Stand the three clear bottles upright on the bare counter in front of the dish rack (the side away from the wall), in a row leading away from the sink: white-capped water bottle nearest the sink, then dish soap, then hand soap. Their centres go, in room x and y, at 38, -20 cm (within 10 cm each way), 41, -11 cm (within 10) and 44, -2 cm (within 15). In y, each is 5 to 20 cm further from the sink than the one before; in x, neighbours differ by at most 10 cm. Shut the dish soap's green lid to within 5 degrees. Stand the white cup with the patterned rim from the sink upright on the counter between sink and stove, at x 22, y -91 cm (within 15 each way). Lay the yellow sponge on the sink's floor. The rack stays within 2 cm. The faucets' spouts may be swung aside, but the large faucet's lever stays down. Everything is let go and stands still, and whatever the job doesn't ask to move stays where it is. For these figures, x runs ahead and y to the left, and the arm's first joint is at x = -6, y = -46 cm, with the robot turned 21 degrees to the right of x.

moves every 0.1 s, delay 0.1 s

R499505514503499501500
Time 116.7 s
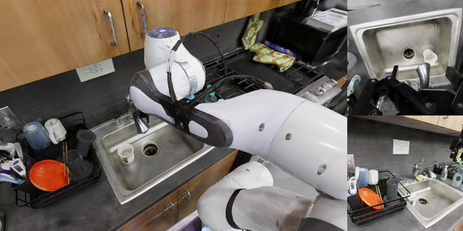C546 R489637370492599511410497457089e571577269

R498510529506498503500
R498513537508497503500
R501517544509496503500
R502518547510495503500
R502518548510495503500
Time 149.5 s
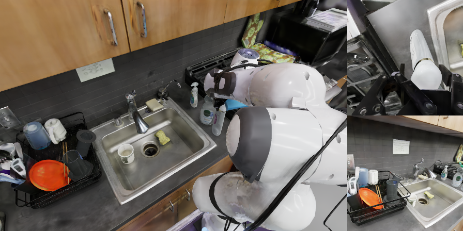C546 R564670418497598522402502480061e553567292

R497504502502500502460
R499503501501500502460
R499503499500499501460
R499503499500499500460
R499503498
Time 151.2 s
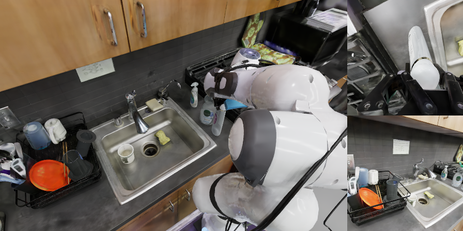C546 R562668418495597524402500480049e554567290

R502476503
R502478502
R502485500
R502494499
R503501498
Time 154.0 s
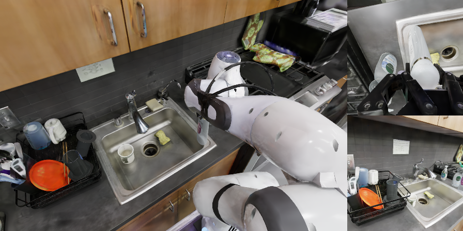C546 R537661397493597521410503457049e556576265

R453495462500489504490
R453496462500489505490
R453496462500489505490
R453496462500490505490
R453496463500490504490
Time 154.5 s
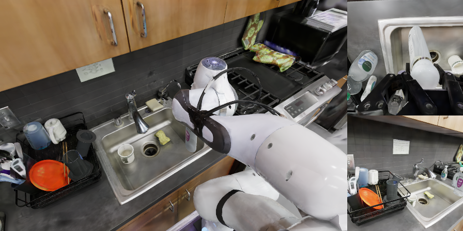C546 R522661385490597520416503445049e562582257

R453496463500490504490
R452496463499489504490
R453496464499489504490
R453496464499489504490
R453496464498489504490
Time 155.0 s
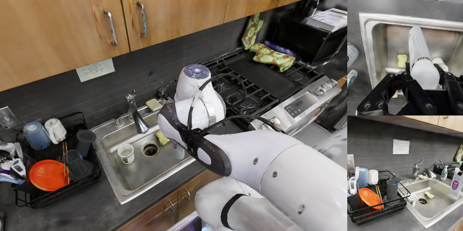C546 R506660374488597520423504436049e568586254

R453496464498490504490
R453496465498490504490
R453495465498490503490
R452494466498489503490
R450492468498489504490
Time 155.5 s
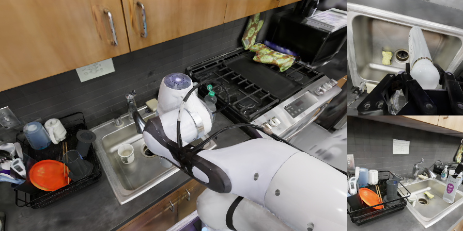C546 R492660363486597519432504427049e573587255

R448492469497489504490
R447493470497490504490
R445493472497490504490
R444494472497489504490
R444494473497489504490
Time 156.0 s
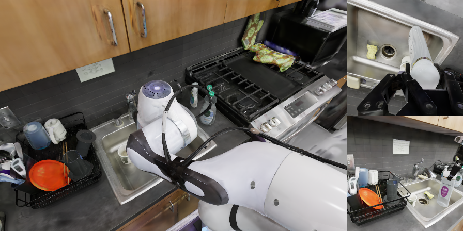C546 R477660352484597517441504419049e575585259

R444494472497490503490
R443494472497490503490
R443494472497490504490
R443495471496490504490
R444495471496490504490
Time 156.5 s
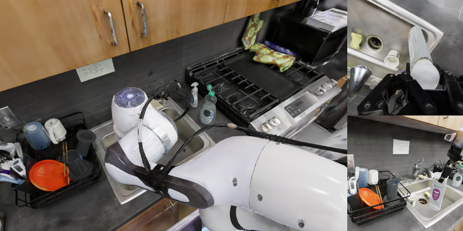C546 R461659343482597515451505413049e571579266

R444495471496490503490
R444494470496490503490
R444494470496490503490
R444494470496490503490
R447501472496491503490
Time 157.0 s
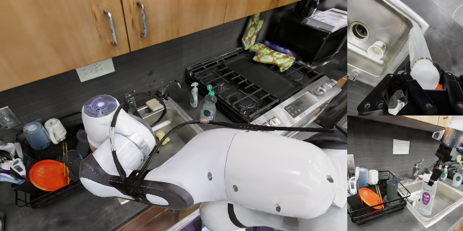C546 R445659334480597513462504407049e564573273

R452507476496492503490
R459511480496493503490
R469508486497495502490
R477509491498497502490
R482509495499498502490
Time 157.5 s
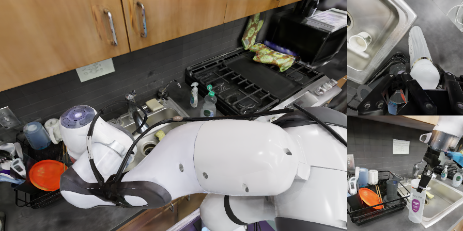C546 R433663326479597508470502405049e555570280

R486509497499498503490
R488507498499499503490
R491506499
R493506499
R494507500
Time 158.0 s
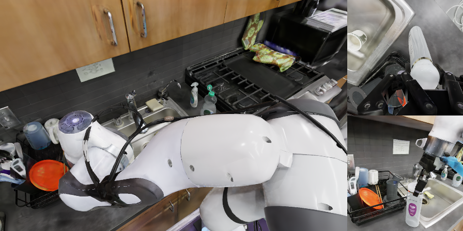C546 R430667324479597507472500404049e552568283

R495508500
R496508501
R497505501
R497503501
R498503501
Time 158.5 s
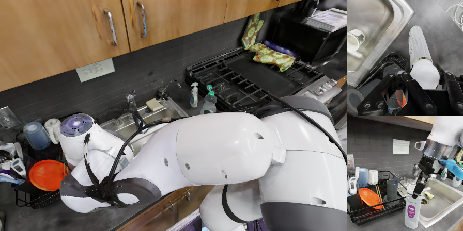C546 R429669324478597506472500404049e550568284

R498503501
R498503501
R498503501
R499503500
R500503500
R501503499
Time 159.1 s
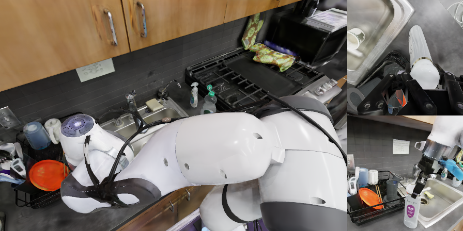C546 R428670325476597507472500404049e550568284

R501503499
R501503498
R501503498
R502503498
R502502499499500499540
R502501499499500499540
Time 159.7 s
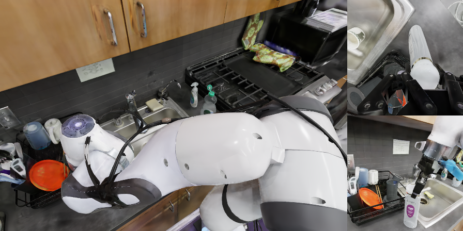C546 R428670325476597507472500404049e550568285

R502500499499500499540
R501498499500500499533
R504474499500500500523
R507452498500500500514
R515433500
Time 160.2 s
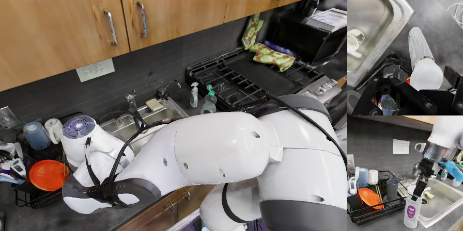C546 R429670325477597507472500404086e551568284

R522421501500501500500
R530435510501502501500
R536453518501503501500
R540470523501503500500
R542482527500503500494
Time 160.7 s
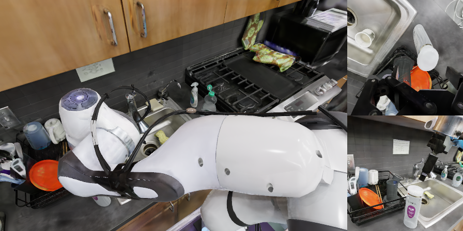C546 R436651329475596509466500406089e562571278

R544488529500503500494
R544489530500503500494
R545489531501503500500
R545488532502504499500
R545488533502504499500
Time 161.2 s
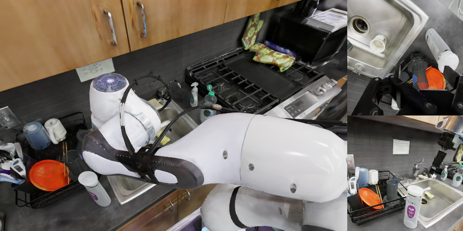C546 R448648341474596510459499409082e568574274

R545488533502504499494
R546488533502504499494
R546488532502504499495
R546488532502504500500
R545487532502504500500
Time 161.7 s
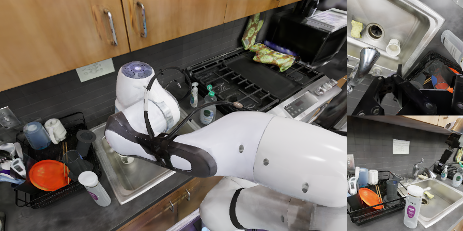C546 R461647355474596514451499413075e572577270

R545488531501504499500
R545488531501504499494
R545489531501504499494
R545489530501504499500
R546490530501503499500
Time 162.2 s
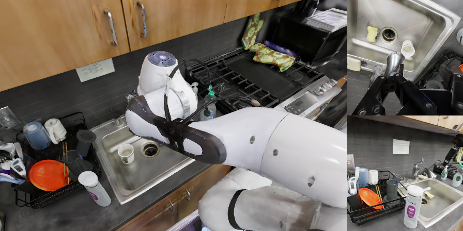C546 R474645368474595517444499417070e572578267

R546490529502503499500
R545490529502504499500
R545490529502504500492
R545490529502504500492
R545490530502504500493
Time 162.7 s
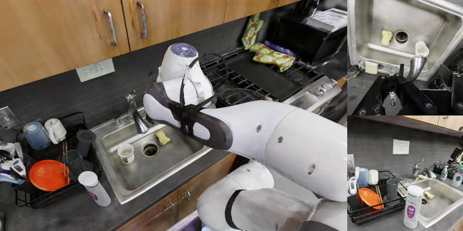C546 R488645380474595520437499422065e571579266

R544491531502504500500
R544491532502504500500
R543492533503504500500
R542492535503504500500
R542491536503504500500
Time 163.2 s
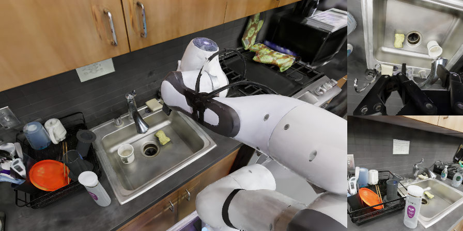C546 R503644391475594523431499428061e569578266

R542491536502504500500
R543490537502505499500
R544490538502505499500
R544490538503505499500
R545491538503504499500
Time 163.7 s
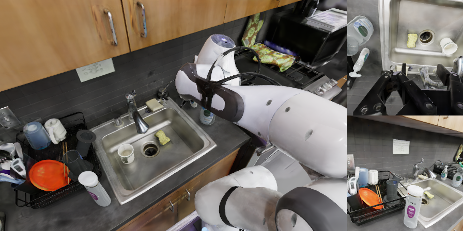C546 R517645402475593526424498435061e567576270

R545491538502504499500e494489521
R545491537502504499500
R546491537502505499500
R546492537502505499500
R547492537502505499500
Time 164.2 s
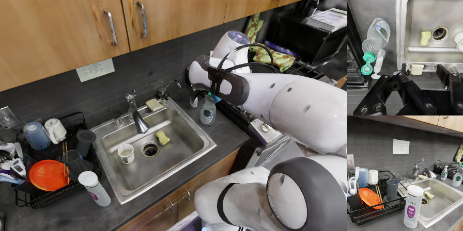C546 R531646414476592530419498441061e565572276

R546492536502504499500
R543492533502503499500
R538492529502503499500
R532491525502502499500
R527491521
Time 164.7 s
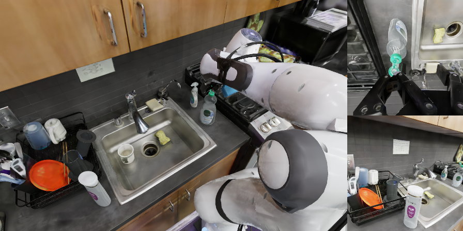C546 R544647424478592533415498448061e564570284

R521490516502500499500
R519489514
R517489512502500500500
R517489512
R517489512
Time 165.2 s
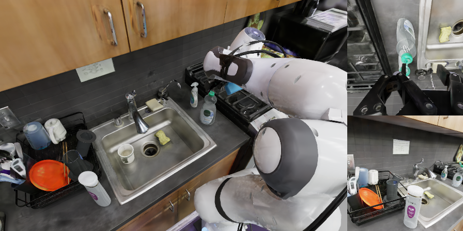C546 R549648428480592533413499450061e563568288

R517489512502500500500
R517489512
R514489510
R512489508
R510488507
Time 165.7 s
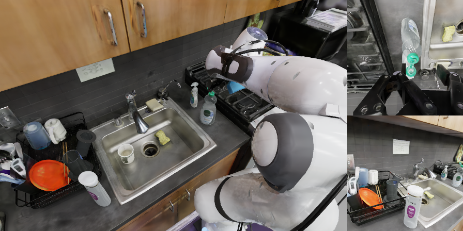C546 R552648430481592534413500452061e563568290

R509488506
R507490505
R504494502
R501498499
R499500498
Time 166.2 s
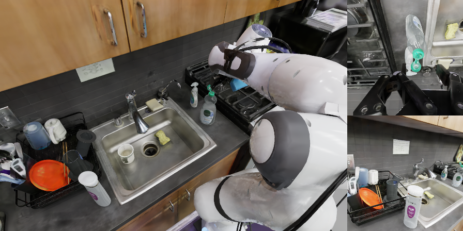C546 R554645432480591536413501451061e562568290

R498501497
R498500497
R499500498
R499499498
hold
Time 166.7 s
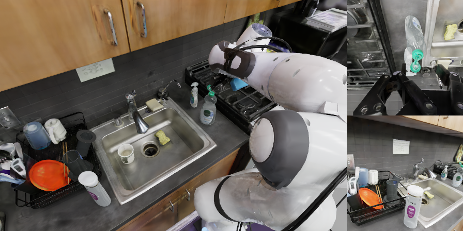C546 R554645432480591535413500450061e562568291

hold
R496514504
R494528509
R493530510
R493534513
R492534514
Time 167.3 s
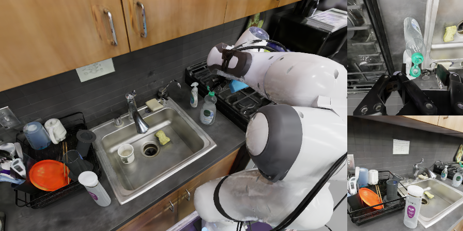C546 R553650433479592533413499450061e561567294

R492531513503500500500
R493530512503500500500
R495523509503500500500
R497516507503501500500
R497510505504501500500
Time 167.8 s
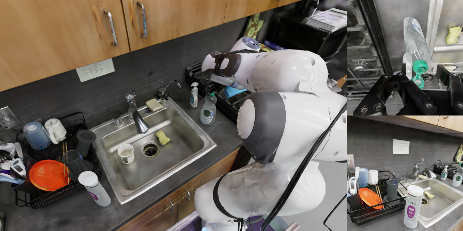C546 R551660436480592532413498450061e559566301

R498506504504500500500
R498504502504500500460
R498504502504500500460
R498504502503500500460
R498504501503500500460
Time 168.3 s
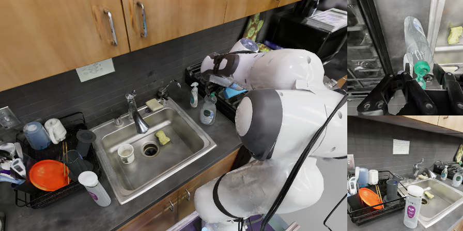C546 R551662437480592533413499450044e559566303

R498503501503500501461
R499502500502500501470
R499502498501500500470
R499502497500500500470
R499502498
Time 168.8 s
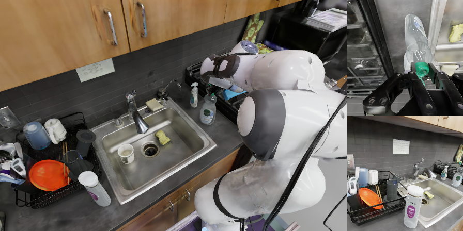C546 R551662438480591535413500450030e560566303

R500502498
R500501498
hold
R500491499
R500480499
R500474499
R500467499
R501470500
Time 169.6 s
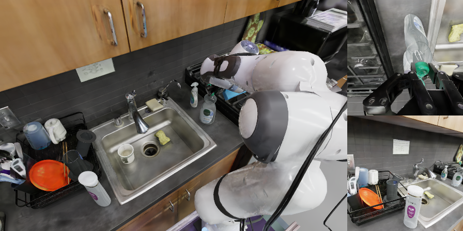C546 R550661437479591536414500449030e560566301

R502475500
R503482501
R504486501498502499490
R504487501498502499490
R504487501498502499490
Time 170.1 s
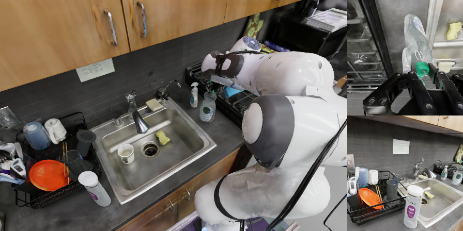C546 R549657437478591536414500449030e561567299

R504488501
R503492501
R502496500
hold
hold
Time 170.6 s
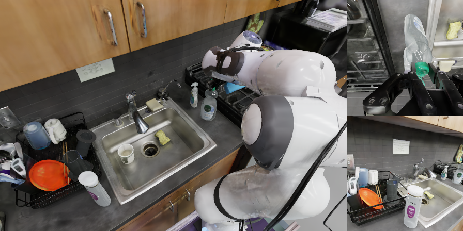C546 R550653437479591535413500450030e560566299

hold
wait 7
R491501488500497500490
R482500476500494500490
R476499468500492500490
R472496461501490501490
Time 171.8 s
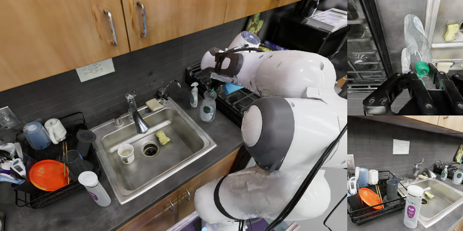C546 R548654435479592534415500448030e561567297

R471494457501489501490
R470494455502488501490
R469494454502488501490
R468495454502488501490
R468496454502487502490
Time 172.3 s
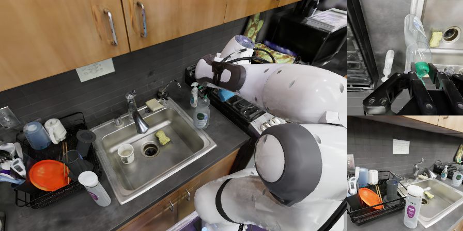C546 R537653421476592530421500438030e564569285

R468496455502487502490
R467496455502487502490
R467496456502487502490
R466496456502487502490
R466496456502488502490
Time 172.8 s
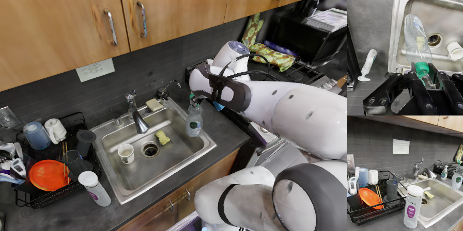C546 R527652406472592527430500429030e568574273

R466496457502488502490
R465496457502488502490
R464496456502489503490
R463496457502490504490
R462496456501491505490
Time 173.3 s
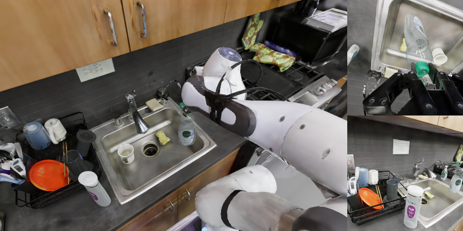C546 R516652392471593524440502420030e573581263

R461496455500491505490
R461496456500491505490
R461496456500491505490
R461496456500491505490
R461497456500491505490
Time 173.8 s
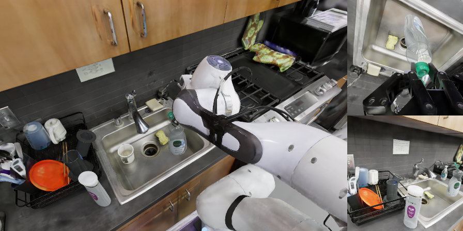C546 R504651378469593521449502414030e579588257

R461497456500491505490
R461497456500492505490
R462497456499492504490
R462497456499492504490
R462497455499492504490
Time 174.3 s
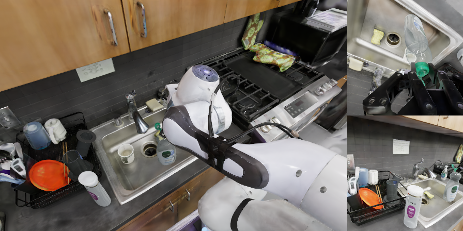C546 R492651364467593518458503409030e586594255

R463497456499492505490
R463497455498492504490
R463498455498492504490
R463498456498492504490
R463497456498493504490
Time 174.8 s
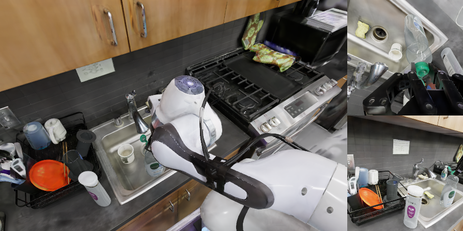C546 R481652349465593515466503406030e591596257

R461496457498493504490
R460494458498493505490
R458493459499492505490
R456493460498492505490
R455493460498492504490
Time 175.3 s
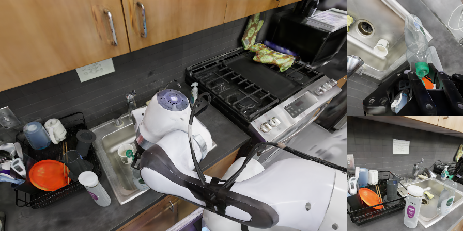C546 R471652335464593512474503403030e594595261

R454494459497492504490e489478518
R454494458497492504490e486476517
R454494459497493504490
R454494459497493504490
R454494457497493504490
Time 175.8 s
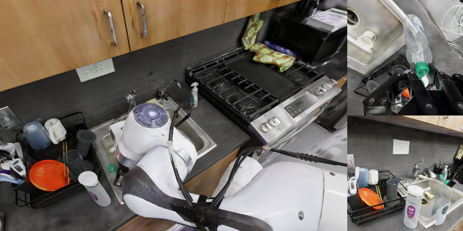C546 R459652321463592509483503402030e592590265

R455494457497492504490
R453494457497492503490
R452494459496492503490
R451494460496493503490
R446495468496493504490
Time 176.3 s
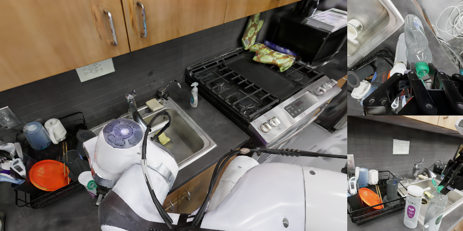C546 R447652308463593507492504400030e585583269

R442495475495493504490
R441496481495494504490
R439496494495495503490
R438496505496496503490
R439496512498496503490
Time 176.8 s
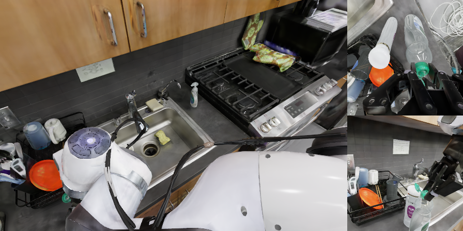C546 R431653300461592502498502400030e571575275

R439498518498495503490
R442500519499494503490
R446501519499494503490
R458500514499495503490
R466503512499496503490
